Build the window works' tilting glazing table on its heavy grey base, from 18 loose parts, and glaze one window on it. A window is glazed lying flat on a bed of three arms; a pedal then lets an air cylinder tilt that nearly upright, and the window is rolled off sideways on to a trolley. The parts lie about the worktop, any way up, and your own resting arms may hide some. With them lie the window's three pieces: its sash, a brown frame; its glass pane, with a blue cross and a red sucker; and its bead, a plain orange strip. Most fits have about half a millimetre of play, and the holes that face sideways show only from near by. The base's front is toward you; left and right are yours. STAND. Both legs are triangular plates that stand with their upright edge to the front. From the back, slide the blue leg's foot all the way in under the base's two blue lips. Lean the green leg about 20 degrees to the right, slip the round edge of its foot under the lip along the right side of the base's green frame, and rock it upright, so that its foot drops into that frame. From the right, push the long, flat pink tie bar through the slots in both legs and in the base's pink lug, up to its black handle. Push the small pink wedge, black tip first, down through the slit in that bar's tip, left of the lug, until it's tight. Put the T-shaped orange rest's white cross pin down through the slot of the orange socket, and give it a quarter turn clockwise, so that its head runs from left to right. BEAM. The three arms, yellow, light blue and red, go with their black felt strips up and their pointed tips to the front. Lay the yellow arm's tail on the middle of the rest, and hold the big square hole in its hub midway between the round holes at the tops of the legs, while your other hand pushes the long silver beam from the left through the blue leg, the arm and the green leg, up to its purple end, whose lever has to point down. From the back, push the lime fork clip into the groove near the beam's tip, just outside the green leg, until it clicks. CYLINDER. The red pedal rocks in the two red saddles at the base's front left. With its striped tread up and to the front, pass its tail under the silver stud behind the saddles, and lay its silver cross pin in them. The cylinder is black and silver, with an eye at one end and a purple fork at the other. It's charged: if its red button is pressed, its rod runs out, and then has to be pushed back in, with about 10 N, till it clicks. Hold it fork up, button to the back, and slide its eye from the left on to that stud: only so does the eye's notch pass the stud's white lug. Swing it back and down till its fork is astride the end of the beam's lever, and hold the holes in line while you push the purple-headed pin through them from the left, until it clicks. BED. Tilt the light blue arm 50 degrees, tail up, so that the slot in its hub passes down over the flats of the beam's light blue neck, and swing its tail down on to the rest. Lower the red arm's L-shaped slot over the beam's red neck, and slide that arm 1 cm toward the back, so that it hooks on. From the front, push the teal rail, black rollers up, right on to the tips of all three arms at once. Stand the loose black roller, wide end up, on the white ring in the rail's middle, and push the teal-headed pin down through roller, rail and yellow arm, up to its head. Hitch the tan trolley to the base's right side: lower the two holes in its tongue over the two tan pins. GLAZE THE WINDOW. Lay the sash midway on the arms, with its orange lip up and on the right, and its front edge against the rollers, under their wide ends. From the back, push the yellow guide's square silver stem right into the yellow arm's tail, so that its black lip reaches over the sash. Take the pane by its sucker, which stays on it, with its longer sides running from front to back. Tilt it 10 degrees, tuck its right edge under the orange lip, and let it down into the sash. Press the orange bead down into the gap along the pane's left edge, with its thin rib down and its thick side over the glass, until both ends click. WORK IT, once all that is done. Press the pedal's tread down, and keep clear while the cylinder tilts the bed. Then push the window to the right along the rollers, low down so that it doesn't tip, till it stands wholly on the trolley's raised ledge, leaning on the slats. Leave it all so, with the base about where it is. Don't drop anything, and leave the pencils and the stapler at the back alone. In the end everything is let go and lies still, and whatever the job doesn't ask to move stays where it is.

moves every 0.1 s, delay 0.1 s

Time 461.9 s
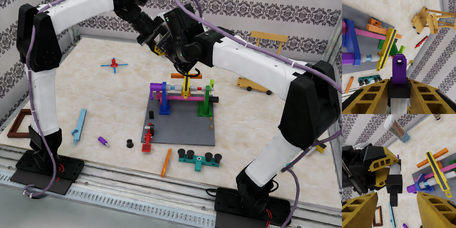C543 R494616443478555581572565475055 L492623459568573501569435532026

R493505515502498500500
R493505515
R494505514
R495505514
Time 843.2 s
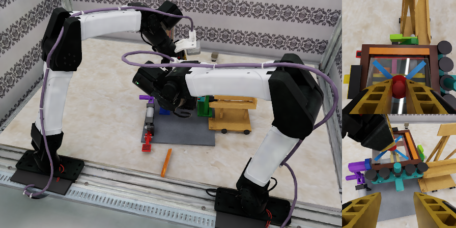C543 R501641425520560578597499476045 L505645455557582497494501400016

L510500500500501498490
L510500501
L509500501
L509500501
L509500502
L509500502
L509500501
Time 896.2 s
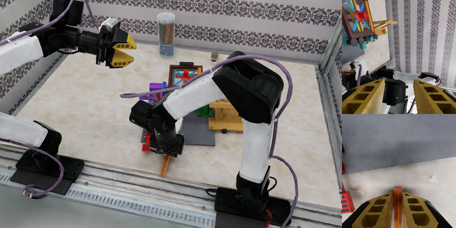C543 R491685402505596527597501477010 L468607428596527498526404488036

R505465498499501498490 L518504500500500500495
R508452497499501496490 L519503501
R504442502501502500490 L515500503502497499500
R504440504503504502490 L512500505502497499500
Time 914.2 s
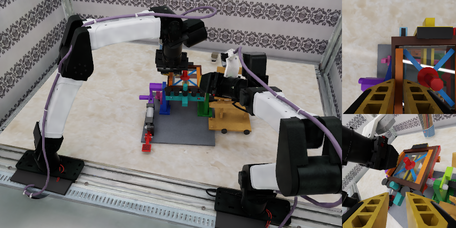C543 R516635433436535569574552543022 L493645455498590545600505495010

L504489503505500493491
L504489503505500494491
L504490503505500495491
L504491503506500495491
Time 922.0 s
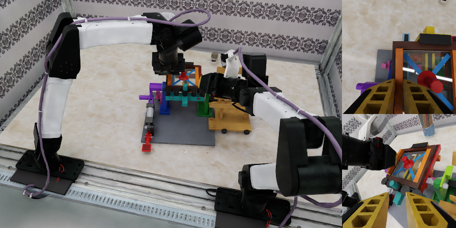C543 R516636433436535568574552543022 L491645456503585553600498497010

L502505500
L502505500
L502505500
L502505500
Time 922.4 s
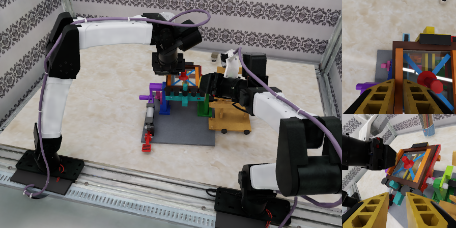C543 R516636433436535568574552543022 L491645457503585553600498497010

L502504500
L502503499
L502503499
L502503500
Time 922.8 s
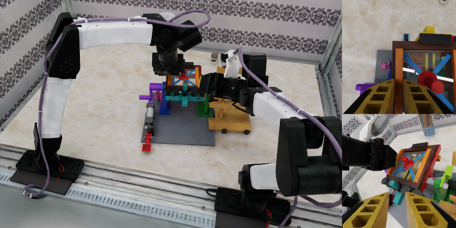C543 R516636433436535568574552543022 L491646457504585553600498496010

L501503500
L501503499
L501503499
L501502499
L501502500
L501502499
L501502499
L501502500
L501502500
L501502499
L503502499499501501491
L505502498
L507502498
L508500498
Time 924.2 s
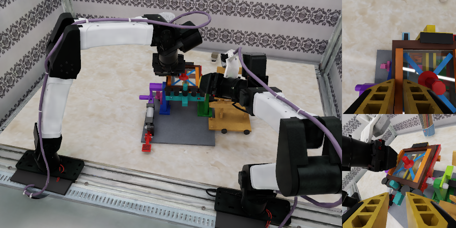C543 R516636433436535568574552543022 L491646457503585553600499496010

L508500499
L508500499499501499491
L507500499
L506500499
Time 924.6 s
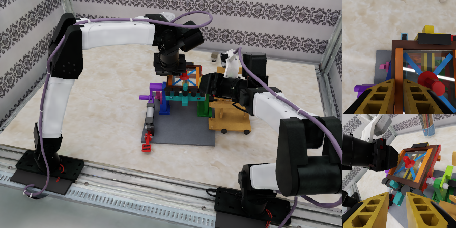C543 R516636433436535568574552543022 L492646457503585553600499496010

L506500499
L506500499
L506500498
L505500498
L504500498
L503500498
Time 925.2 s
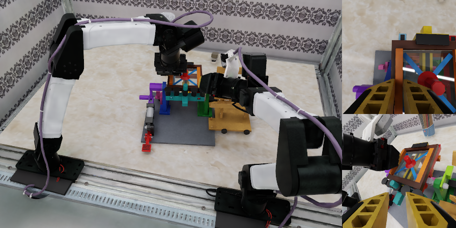C543 R516636433436535568574552543022 L493646457503585553600499496010

L502500498
L501500498
L501500498
L501500498
L501500498
L501500498
L501500498
L501500498
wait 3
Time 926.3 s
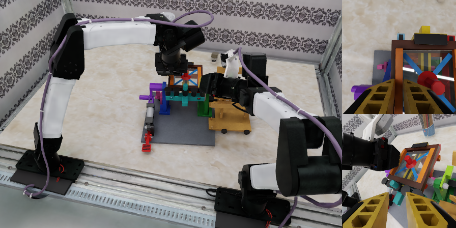C543 R516636433436535568574552543022 L494646457504585553600498495010

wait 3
L499502499499500501491
L499505498
L498507496497501502491
L497509495496501503491
L496512493495501504491
L495514493495501504491
L494517491493501505491
L494520490492501505491
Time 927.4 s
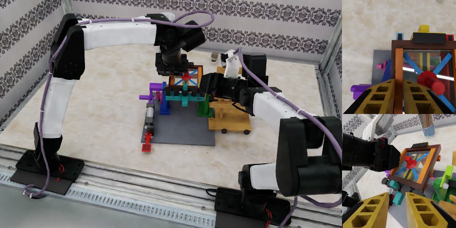C543 R516636433436535568574552543022 L494646457504585552600498495010

L494520489492501506491
L493523488491501506491
L492525487490501507491
L492525486490501507491
L491528485489502507491
L490530484489502508491
L490530484489502508491
L490529484489502508491
L490530484489502508491
L490530484489502508491
L490530484489502508491
L490529484489502508491
L491529484489502508491
L491529484489502508491
L491529484489502508491
L490529484489502508491
L490529484489502508491
L491529484489502508491
L490529485489502508491
L500500500500500500491
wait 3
L500499499
L500496500
L500496500
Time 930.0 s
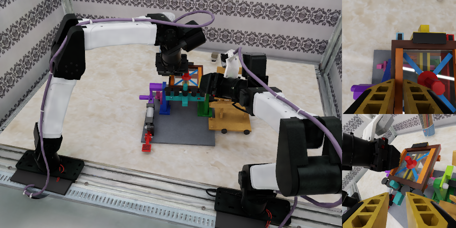C543 R516636433436535568574552543022 L494646457504585552600499495010

L500497500
L500497499
L500497499
L500497500
L500497500
L500497500
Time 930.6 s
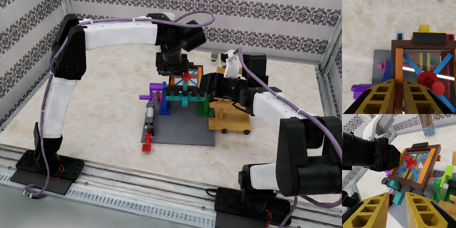C543 R516636433436535568574552543022 L494646457503585552600499495010

L499497500
L499497500
L499497500
L499497500
L499497500
L499497500
L499496500
L499494500
L499494501
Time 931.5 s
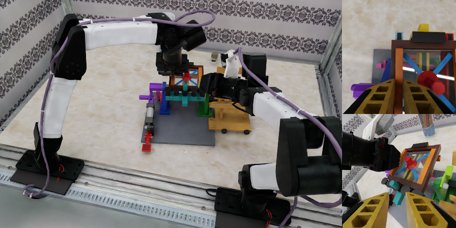C543 R516636433436535568574552543022 L494646456504586551600499494010

L499495501
L499495501
L499495501
L499495502
L499495502
L499495501
L499496501
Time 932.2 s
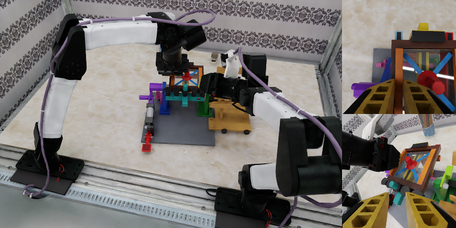C543 R516636433436535568574552543022 L494646456504586550600499494010

L500496501
L500496502
L499497502
L499498502
L500499502
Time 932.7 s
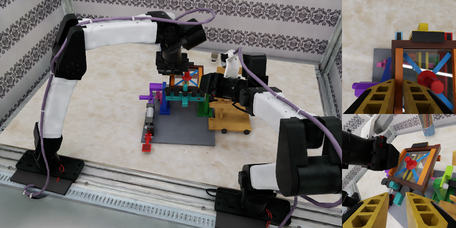C543 R516636433436535568574552543022 L494645456504586550600499494010

L500499502
L500498502
L500498502
L500499502
L500499502
hold
L500499502
hold
L500502501
L500504500
L499507499
L498510498500500501491
L497512497499500502491
L496513496497500503491
L495517494495500504491
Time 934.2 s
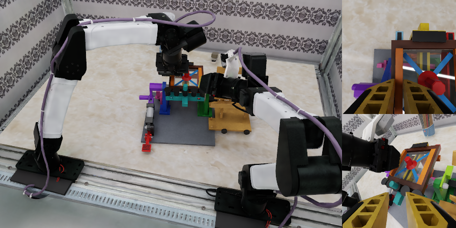C543 R516636433436535568574552543022 L494646456503586552600500494010

L494521492494501505491
L494525491493501506491
L492529490492501507491
L492528490492501506491
L493527490492501506491
L495522493494500504491
L496516494495500503491
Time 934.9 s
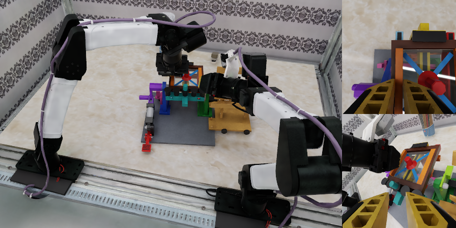C543 R516636433436535568574552543022 L494646456503585552600500494010

L498512496496500501491
L499508497497500500491
L500506498498500500491
L500503499499500499491
L500503499
L500504499
L499504499
L499504498
L499504498
L499504498
L499504498
L499504498
L499504498
L499504498
L499504498
L499504499
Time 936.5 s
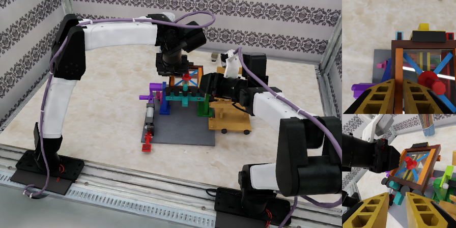C543 R516636433436535568574552543022 L494646456503585552600499494010

L499504498
L500501499
L501499500500500499491
L502497501
L503495502502500498491
L502495501
L501495501
L501495501
L501495501
L501495501
L501496501
L501496501
L501496501
L501496501
L501496501
L501496501
L501496501
L501496501
L501495502
L502494502
L502494502
L502494502
L502494502
L502494502
L502494502
L501494502
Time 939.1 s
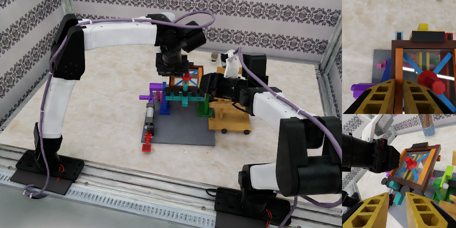C543 R516636433436535568574552543022 L494646456504585553600499494010

L500496502
L500496502
L500497502
L500497502
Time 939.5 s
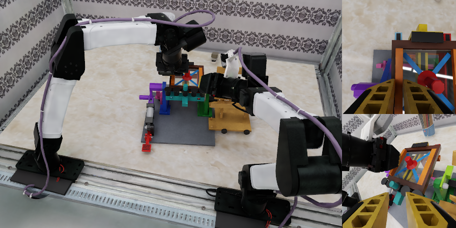C543 R516636433436535568574552543022 L494645456505585553600498494010

hold
L498503501
L498504500
L498504500
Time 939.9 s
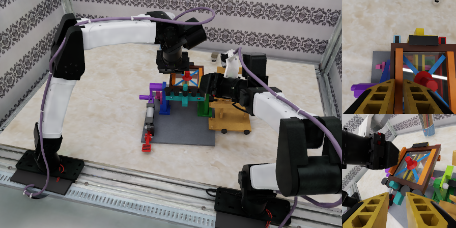C543 R516636433436535568574552543022 L495644457505584554600497494010

L498504500
L498504500
L498505500
L498506499501500501491
L498506500
L499505500503500501491
L501504499
L501504499
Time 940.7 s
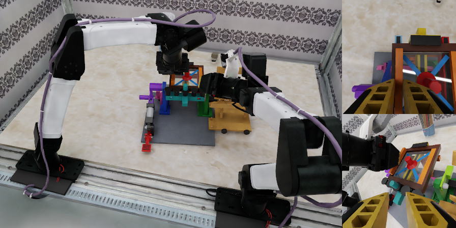C543 R516636433436535568574552543022 L494645457503583556600500495010

L501504498501500500491
L501505498
L501505496
L501505495
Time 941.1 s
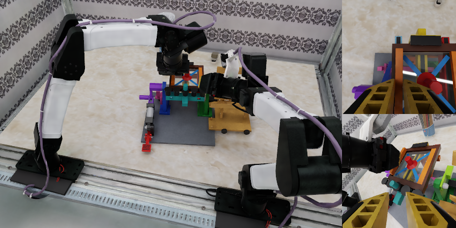C543 R516636433436535568574552543022 L494645457503582557600501494010

L500505493
L500505491
L500505491
L500504492
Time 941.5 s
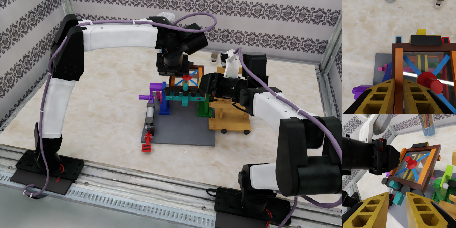C543 R516636433436535568574552543022 L494645456502581559600501494010

L500504493
L500503494
L500503494
L500503494
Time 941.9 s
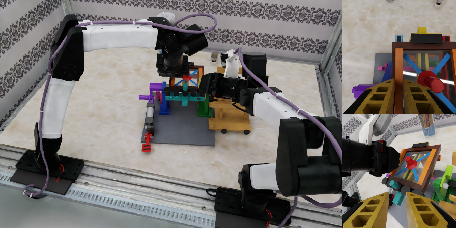C543 R516636433436535568574552543022 L494645456502581559600501495010

L500503494
L501503495
L501503495
L502503496
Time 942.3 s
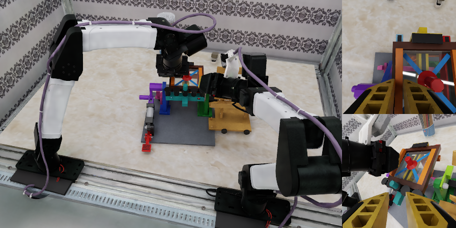C543 R516636433436535568574552543022 L494645456503581559600500495010

L501503496
L502503496
L502502497
L502502497
L501502498
L501501498
L501501498
L501501498
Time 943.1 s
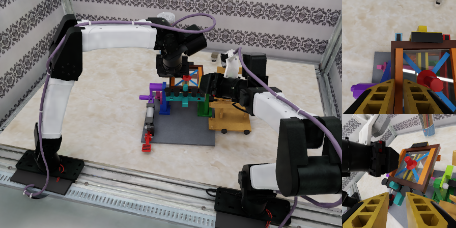C543 R516636433436535568574552543022 L494646456504581558600499495010

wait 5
L500502500
L499503501498500501491
L499504500497500501491
L498505499495501502491
L498506499494501502491
L498507499493501502491
L497507500493501503491
L497508500493501503491
L496510498492501504491
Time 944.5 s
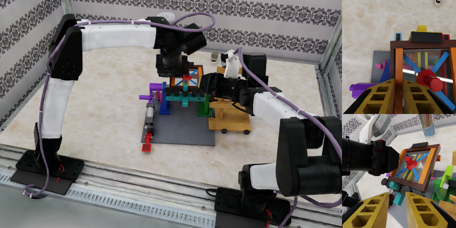C543 R516636433436535568574552543022 L494646456505583556600497495010

L496512497492501505491
L494516495491502507491
L493520493490502508491
L492525490488502509491
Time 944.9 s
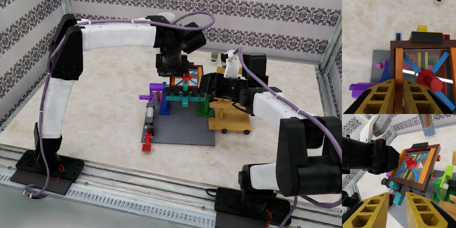C543 R516636433436535568574552543022 L494646456505584555600497496010

L490530487486502510491
L489533486485502511491
L488537484484502512491
L490532487487502511491
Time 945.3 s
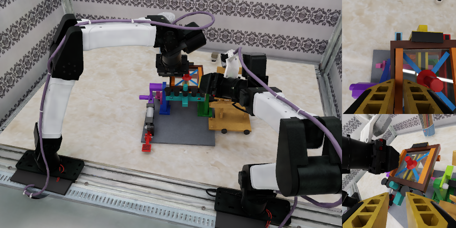C543 R516636433436535568574552543022 L494646456505584554600497496010

L491526490489502509491
L493521493491502507491
L495515496493502506491
L494517496493502507491
L494519496493502507491
L492525493491502509491
L490531491489502511491
L490531491489502511491
L490531491489502511491
L492525493491502509491
L494518496493501507491
L495513497495501505491
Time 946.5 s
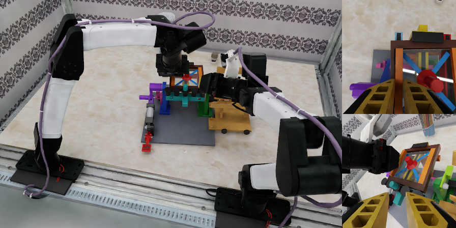C543 R516636433436535568574552543022 L494646456504584554600498496010

L497509499496501504491
L497506500497501503491
L498503501498501502491
L498504501498501502491
L498504501498501502491
L498504501498501503491
L498504501498501503491
L498504501498501502491
L498504501498501502491
L498504501498501502491
L498503501498501502491
L499503500
L499503500
